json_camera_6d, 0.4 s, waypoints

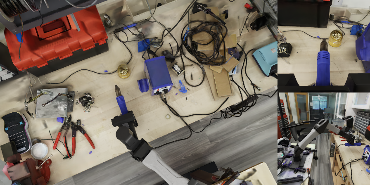R -65 105 1097, -27 -73 62, 94 -35 0, 32. Camera 1161, 0 -23 -97
{"arm": {"position": [-0.065, 0.105, 1.097], "rotation": [-0.217, -0.586, -0.781, 0.938, -0.347, 0.000], "gripper": 0.032}}

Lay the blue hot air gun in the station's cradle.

{"arm": {"position": [-0.059, 0.078, 1.040], "rotation": [-0.127, -0.486, -0.865, 0.958, -0.285, 0.020], "gripper": 0.000}}
